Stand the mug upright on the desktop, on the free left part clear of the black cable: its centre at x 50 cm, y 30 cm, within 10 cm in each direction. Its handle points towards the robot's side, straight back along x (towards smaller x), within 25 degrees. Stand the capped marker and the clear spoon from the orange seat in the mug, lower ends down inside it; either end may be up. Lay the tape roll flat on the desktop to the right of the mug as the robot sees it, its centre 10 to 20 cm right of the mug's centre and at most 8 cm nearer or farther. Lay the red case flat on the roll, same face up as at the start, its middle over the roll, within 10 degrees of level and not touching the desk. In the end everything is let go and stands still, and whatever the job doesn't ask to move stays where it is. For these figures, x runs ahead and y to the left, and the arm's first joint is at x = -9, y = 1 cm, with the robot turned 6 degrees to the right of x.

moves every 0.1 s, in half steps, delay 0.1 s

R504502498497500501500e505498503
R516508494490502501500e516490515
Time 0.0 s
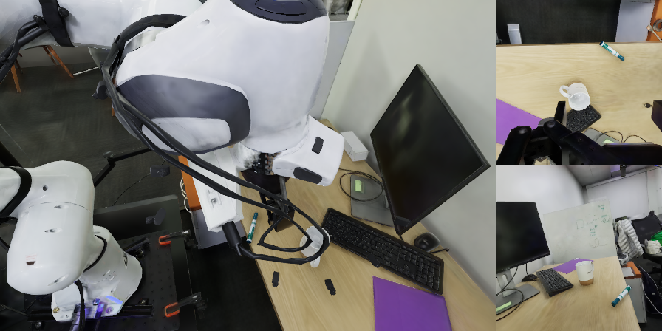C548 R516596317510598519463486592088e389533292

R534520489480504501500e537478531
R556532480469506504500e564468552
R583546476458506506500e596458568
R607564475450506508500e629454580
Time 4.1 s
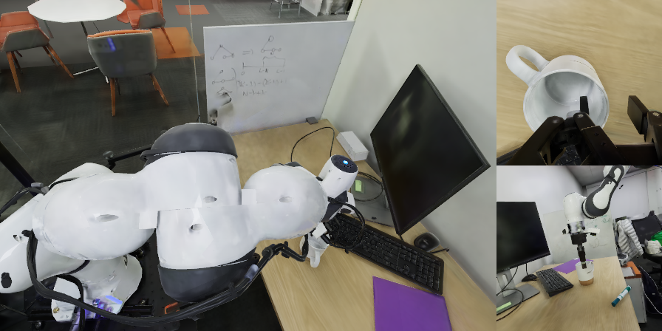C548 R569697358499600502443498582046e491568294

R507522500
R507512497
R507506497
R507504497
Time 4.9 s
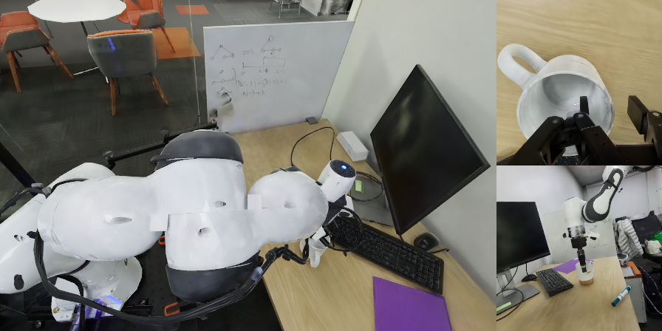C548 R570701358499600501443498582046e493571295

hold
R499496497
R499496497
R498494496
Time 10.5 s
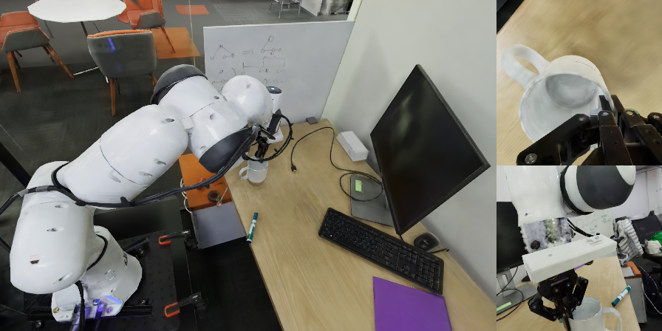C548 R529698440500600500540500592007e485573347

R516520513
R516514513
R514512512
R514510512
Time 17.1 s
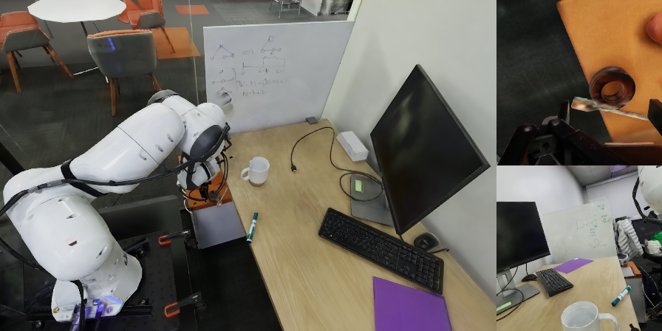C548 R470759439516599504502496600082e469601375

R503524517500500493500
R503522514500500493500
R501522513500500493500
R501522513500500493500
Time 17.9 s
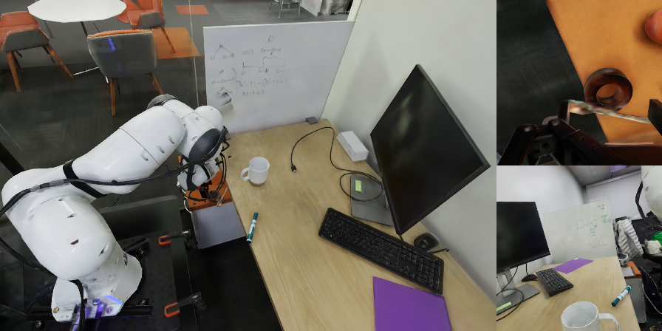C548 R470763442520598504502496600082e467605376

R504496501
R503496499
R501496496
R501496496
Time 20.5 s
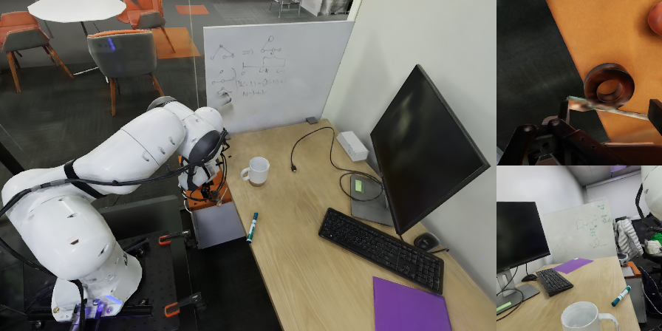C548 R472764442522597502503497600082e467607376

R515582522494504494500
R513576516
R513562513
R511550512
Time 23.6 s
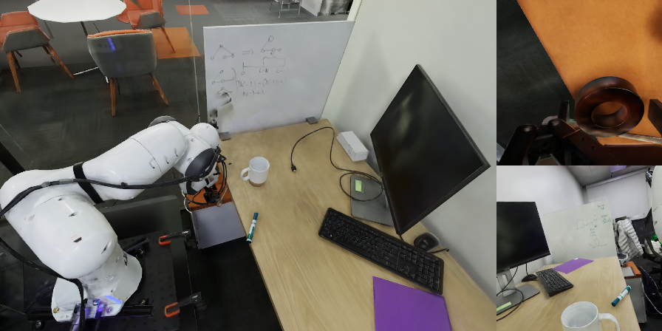C548 R475778445526597499505499600082e463623377

hold
hold
hold
hold
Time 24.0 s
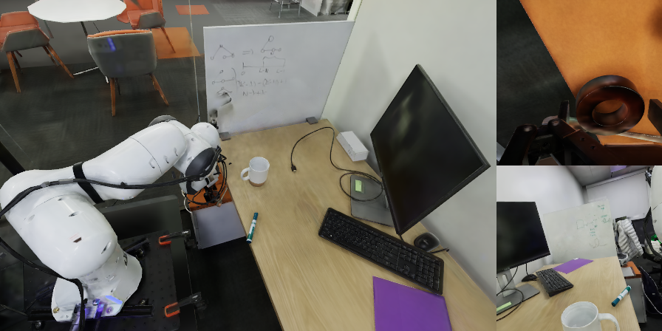C548 R475777444526597499505500600082e464622377

hold
R500502500500500500460
R500502500500500500460
R500502500500500500460
R500502500500500500460
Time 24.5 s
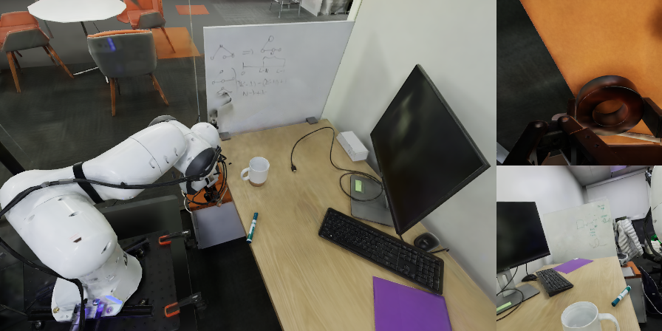C548 R475777444526597499505500600066e464622377

R500502500500500500460
R500502500500500500460
R502502501500500500460
hold
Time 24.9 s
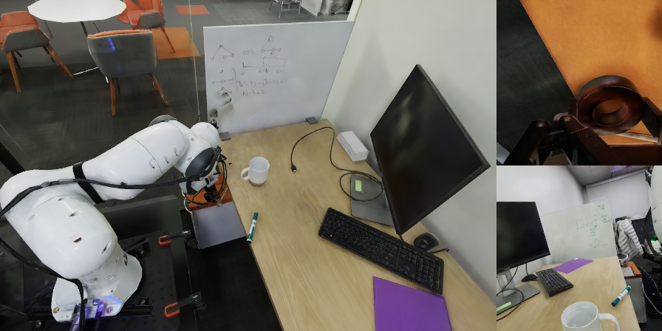C548 R475777444526597499505500600066e464621377

R502496501
R500492500
R499476502
R497462501
R492438497503498502490
R488420492504496505490
R482400481505492511490
R478384471507488514490
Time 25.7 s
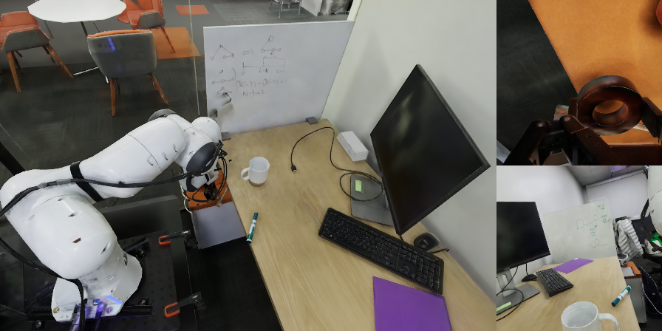C548 R475770444524597500504499600066e466613376

R475366447504480519490
R471350428500474522490
R473344413497468522490
R474342404496466521490
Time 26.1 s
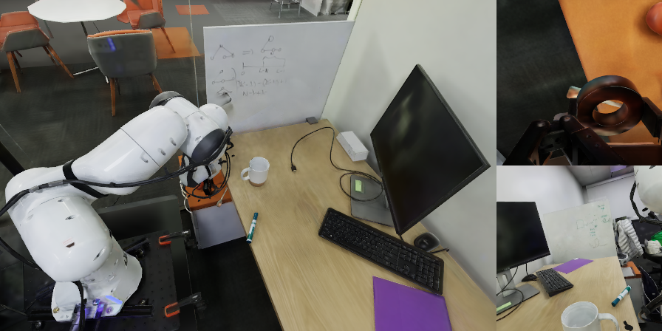C548 R472755439516599502496499600066e472599372

R487338393497462519490
R497334388497458519490
R525334385500458514490
R549336386503458509490
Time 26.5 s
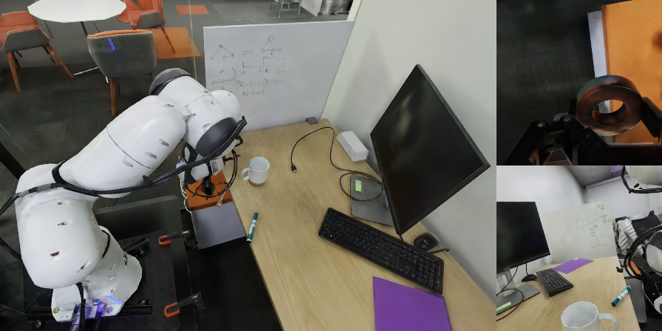C548 R472734425506600501477501597066e479578358

R581352391506458502490
R603370398508458496490
R626396413510460492490
R643418429512460489490
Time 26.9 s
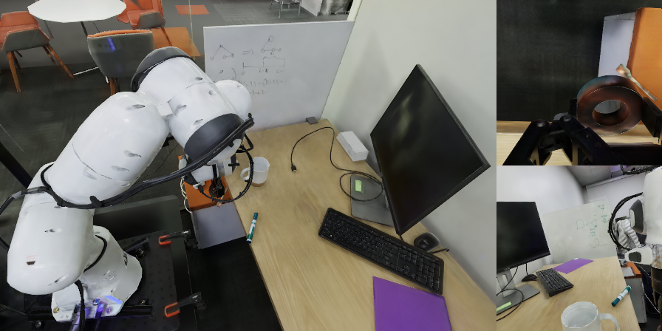C548 R485715408504600502458500591066e481561338

R656440449513462487490
R662458468514462485490
R664476491516466487490
R666488509517466485490
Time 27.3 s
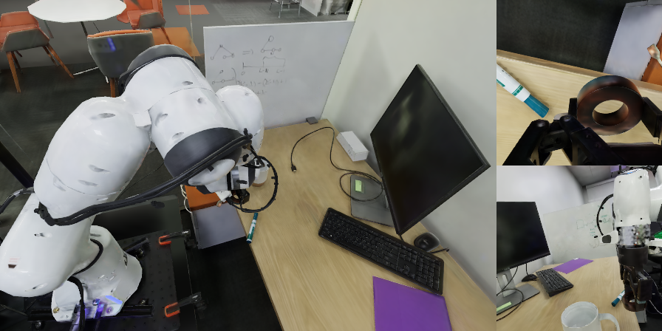C548 R511707395509599507440500580066e483556324

R661506524516470487490
R654524532518472488490
R634538536515476491490
R618548535514480493490
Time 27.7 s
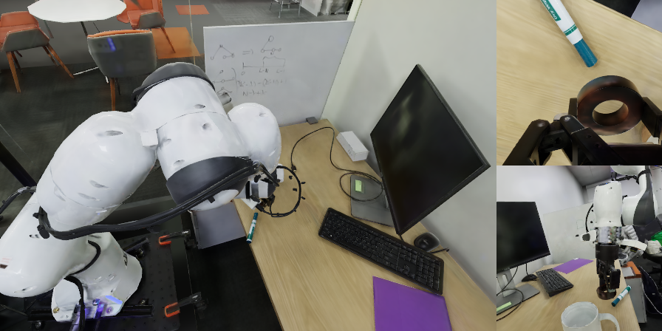C548 R530706393514598511430502572066e487559318

R592552534513484494490
R576550533513486494490
R557546533512490496490
R550542530512492496490
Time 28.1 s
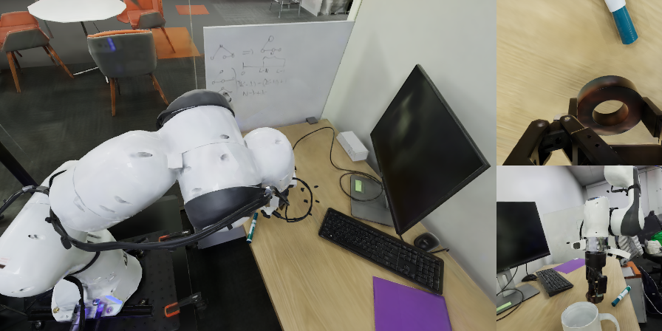C548 R540713394514598515425501567066e493568316

R542538527511494495490
R536536526511494495490
R531534525509494494490
R528532523509496494490
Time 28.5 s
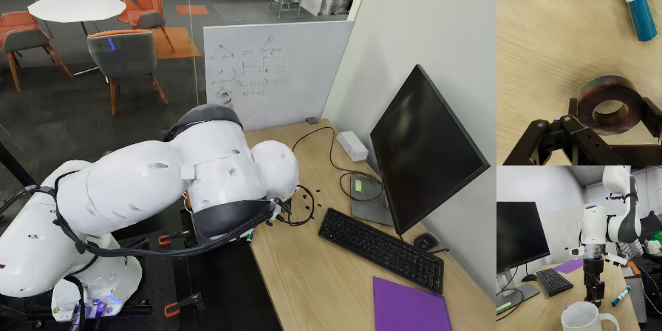C548 R543718394513598517424499565066e495574316

R527526525507496493490
R525520524507496493490
R525512524506498494490
R525508524506498494490
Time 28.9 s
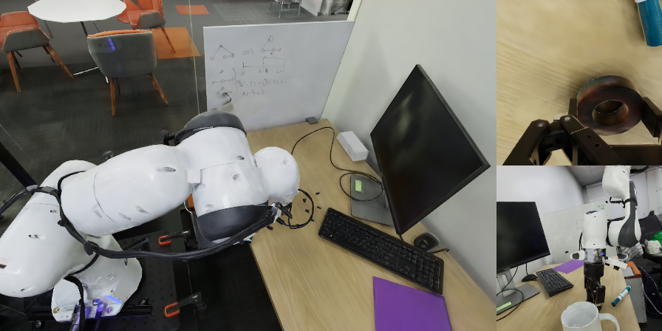C548 R543722395513598517423499564066e497577316

R525504521506498494490
R523504523506498494490
R522504521506498494490
R522504521506498494490
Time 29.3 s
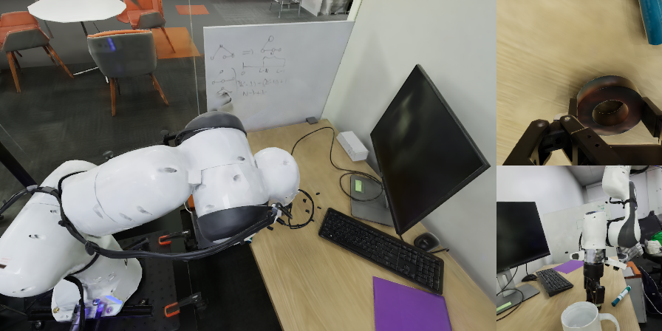C548 R544722395513597518423499564066e497578317

R520504518506498494490
R514504512
R508504505
hold
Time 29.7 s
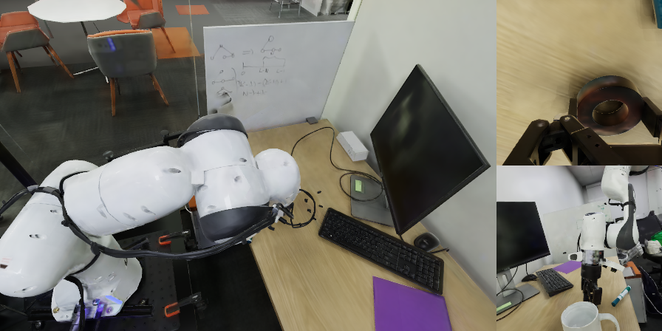C548 R546722397515597520422499563066e497579317

hold
R497502498
R497502498
R497502498
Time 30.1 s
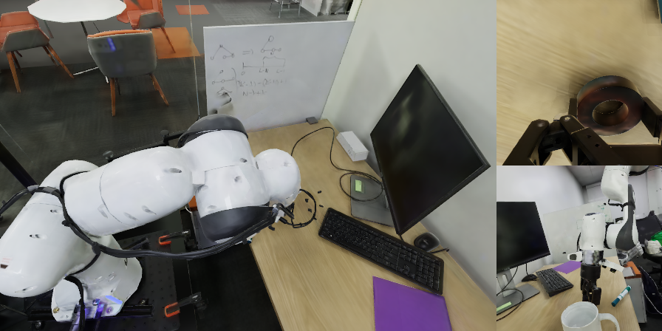C548 R547722398516597521423499563066e497580318

R495502497499502502520
R495502497499502502520
R495502497499500502520
R497500498497500501513
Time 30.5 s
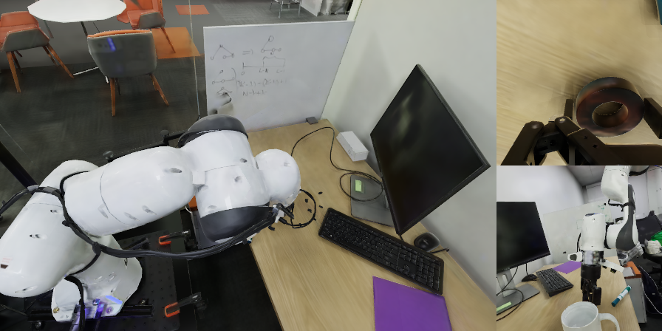C548 R546723397515597521423499564078e498580318

R500494500
R503492499
R503492499
R504492498
R502492497
R501494498
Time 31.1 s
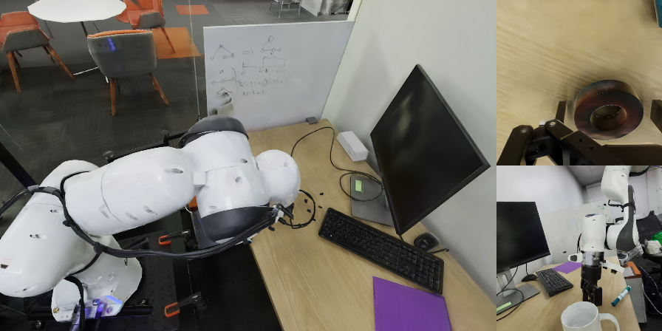C548 R546723398515597521423498564086e498580318

R499494497
R499494497
R498496499
R497498498
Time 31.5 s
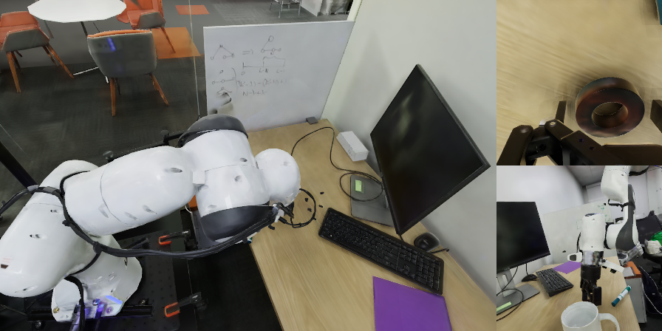C548 R547723398516597520423499564086e497580318

R497500498
R495500497
R494500498
R496500499
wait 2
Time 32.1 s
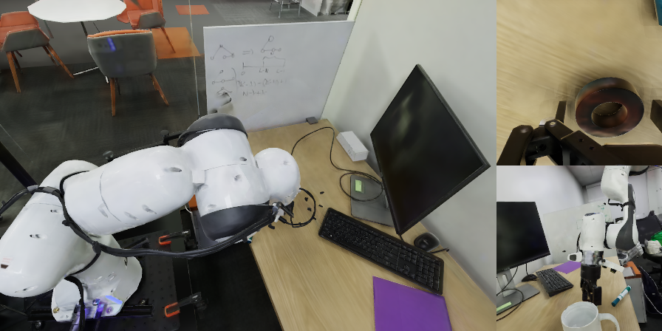C548 R546722397515597519423499564086e497579318

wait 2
R499490497
R499480497
R494458494
R492440490
R480430487499498497500
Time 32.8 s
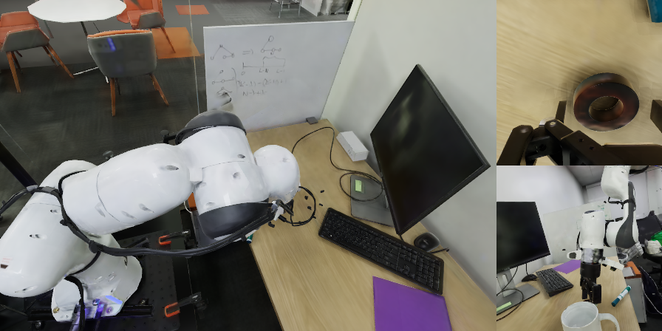C548 R546719398515597520424499564086e496577318

R467428485
R427442491494496498500
R394452497493496500500
R353472509489494502500
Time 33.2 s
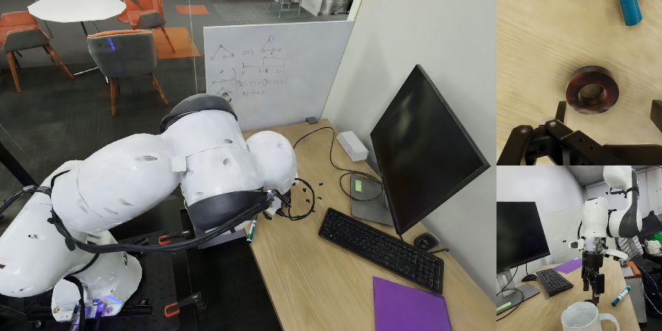C548 R540711397516597519422500563086e492568317

R330488518487492501500
R322500531487490501500
R325506541488492500500
R335514554492492497500
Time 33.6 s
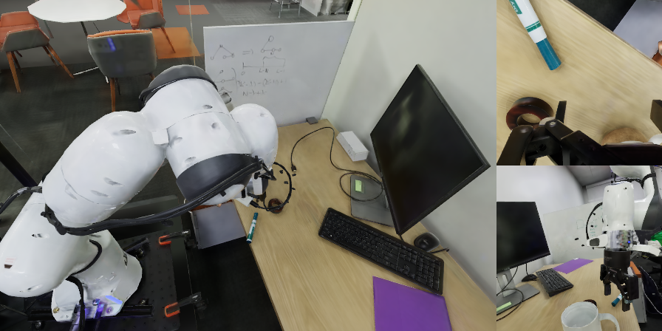C548 R514710401511598514419501559086e487561324

R345518568495492497500
R354532584501492496500
R361542595503492495500
R369566608508490496500
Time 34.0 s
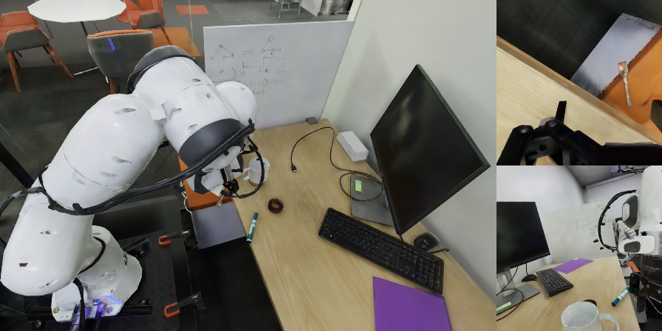C548 R485713411512599511416504554086e481561338

R377590618511488498500
R393616631516484498500
R403636637519482500500
R417650641522480500500
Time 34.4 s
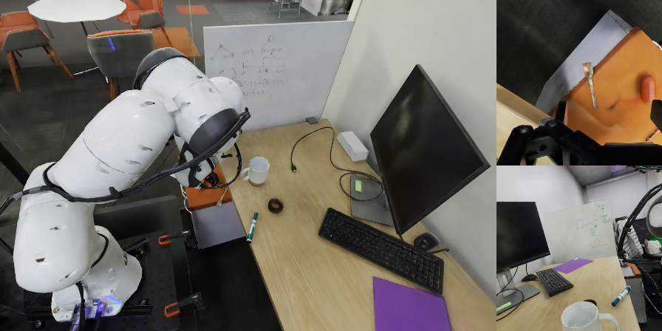C548 R467723426515598516412506547086e480571352

R426660643523478501500
R440660635523478501500
R453658627522480503500
R467644608519484503500
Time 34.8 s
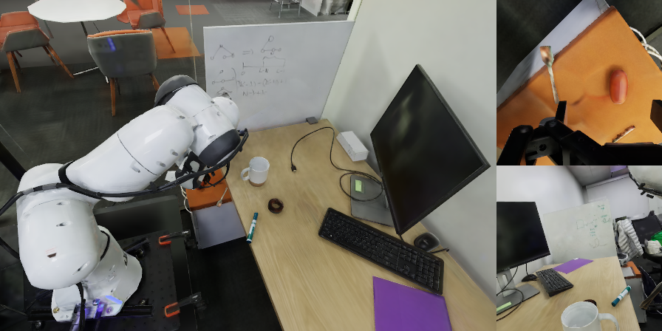C548 R457739441514596525407504536086e480588362

R479632594517488504500
R486610577515490503500
R489594564512492503500
R491572549511492505500
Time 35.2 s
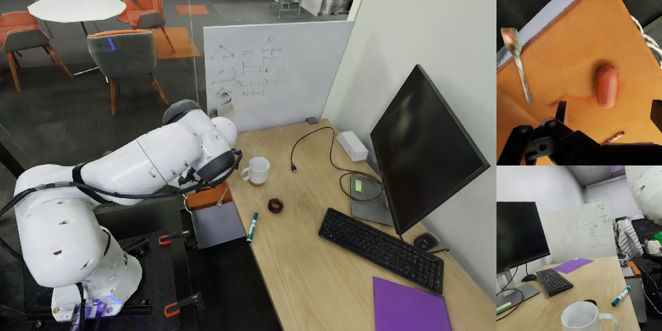C548 R454754452514594531405503532086e478607367

R491556539508494505500
R491540528508494505500e482548510
R491530521506494506500e485534509
R491524513504494505500
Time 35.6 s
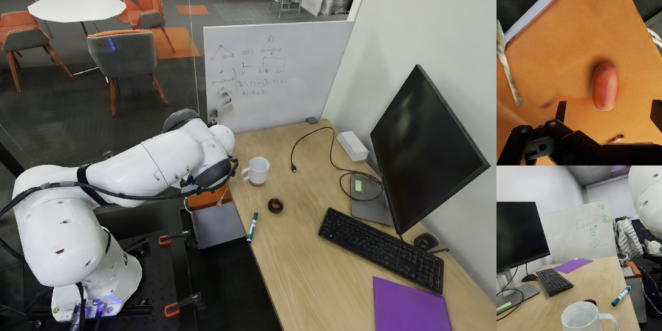C548 R454759456513593533405502531086e476614369

R493522507504496505500
R492522504504496505500
R493524500504498505500
R494522501
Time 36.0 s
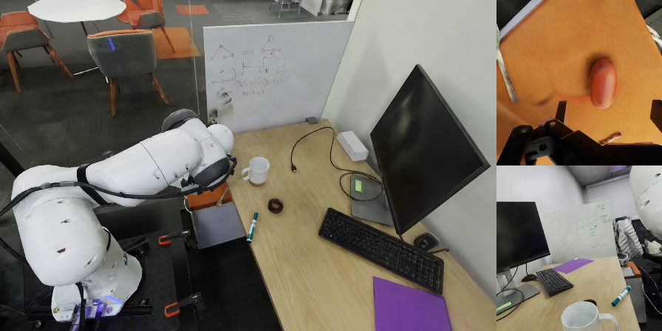C548 R454760457512593535404501529086e475615369

R494518501
R496510502
R498502503
R501496503
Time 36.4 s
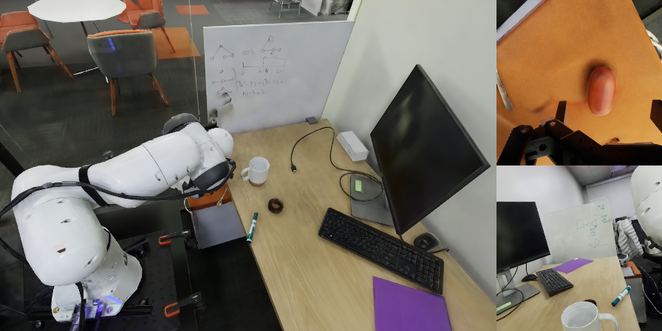C548 R453763457510593536404500528086e475618369

R501494503
R502494501
R500494500
R501494498
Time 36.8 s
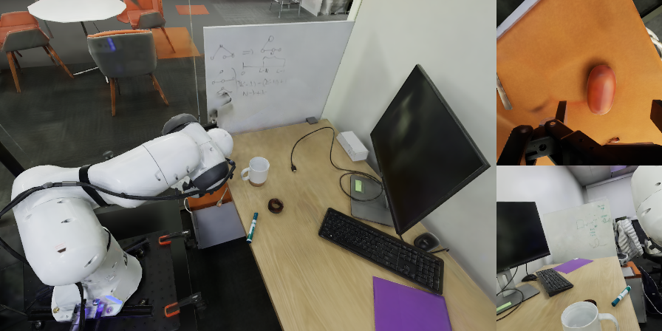C548 R453763458510593536404499529086e475618369

R501494498
R501494498
R501494498
R501494498
R499494497
R499496497
R498496496
R498498496
R498498496
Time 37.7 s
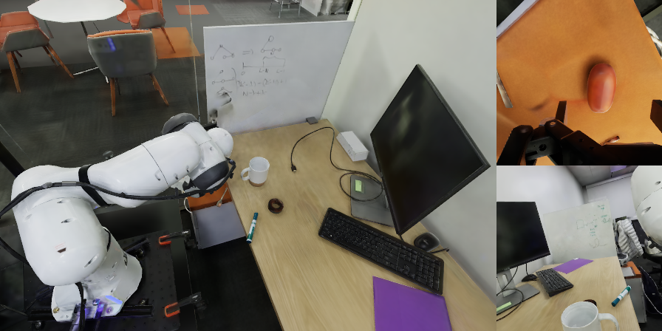C548 R453762458510593536404500529086e475618370

R499500497
hold
hold
R504502498
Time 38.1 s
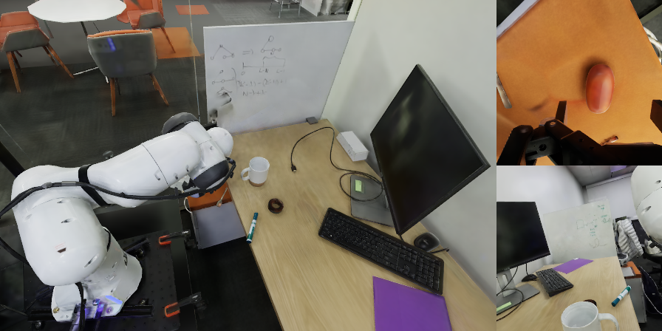C548 R453762457510593536404499529086e475617370

R503502499
R505510503498500499478
R504516508500500500478
R507536519501500498481
R509558530501500498491
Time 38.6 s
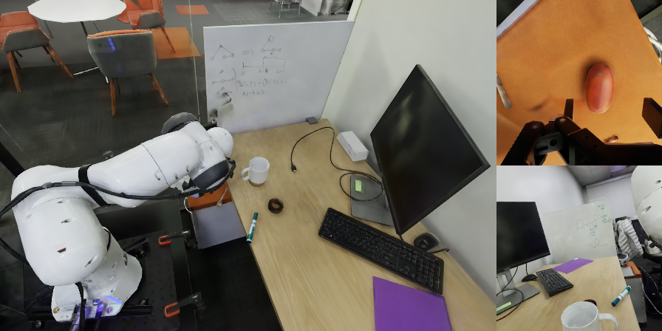C548 R453762458510593536404499529064e474619370

R509574537e451580520
R505584539e442590522
R499578538
R498568539
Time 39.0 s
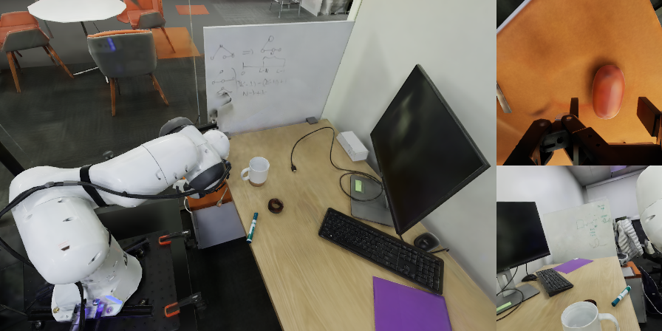C548 R455768461512593536405501530064e471623371

R499556531
R502546523503496502500e458556509
R501538513e467542507
R501528510
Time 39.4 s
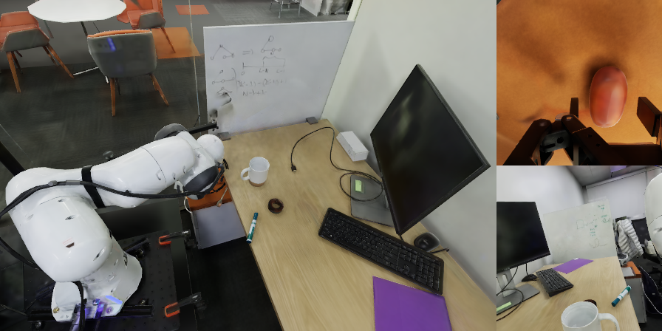C548 R456774464512592536404501529064e466629373

R498522511
R495520508
R494520506
R496520502
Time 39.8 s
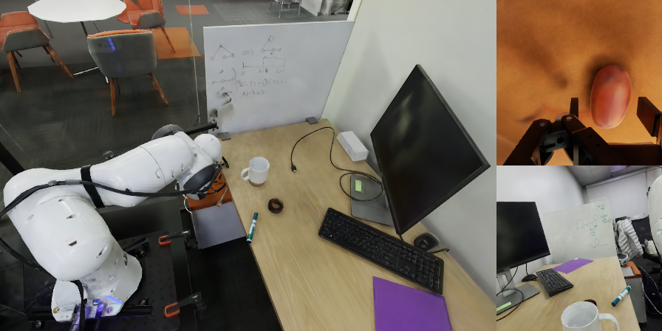C548 R455775465512592537404501529064e464631374

R499514502
R501508503
R502502504
R503498502
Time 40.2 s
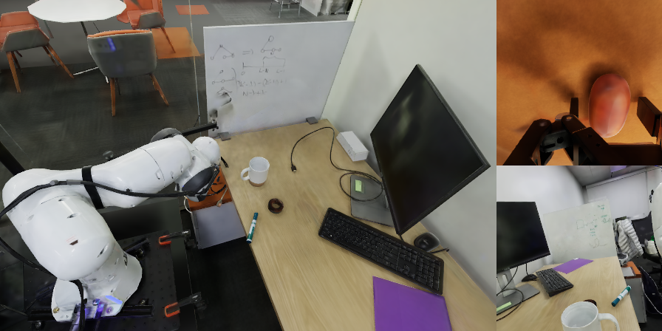C548 R455777465511592537404500529064e463634374

R502496501
R498496499
R498496499
R498496496
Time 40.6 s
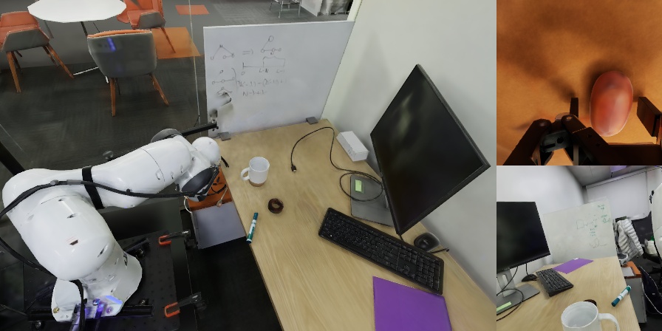C548 R455777465511592537404500528064e463634374

R498496496
R498496496
R498496496
R498496496
R499496497
R499496497
R500496500
R501496498
R503496499
R503496499
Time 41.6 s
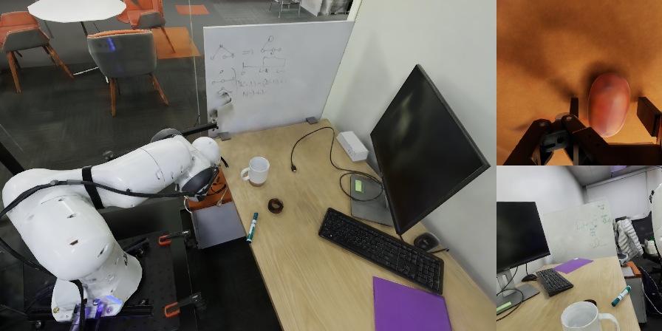C548 R455777465511592537404500528064e463634374

R503498499
hold
R504502498
hold
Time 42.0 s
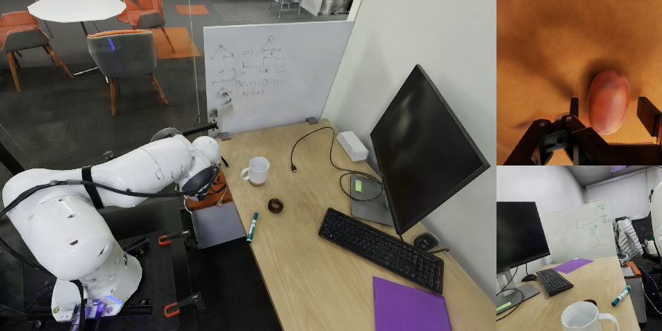C548 R455776465511592537404500528064e463633374

hold
hold
hold
hold
R500500500500500500460
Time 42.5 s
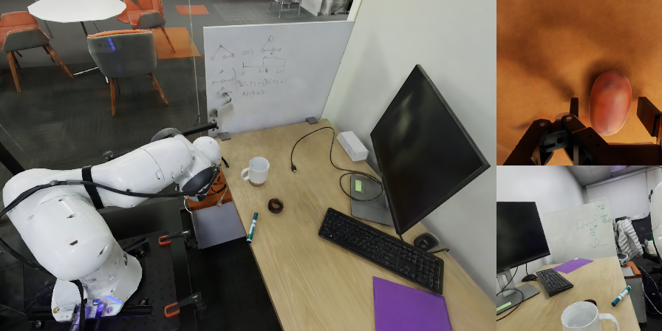C548 R455777465511592537404500528064e463633374

R500500500500500500460
R500500500500500500460
R500502500500500500460
R500502500500500500460e486496510
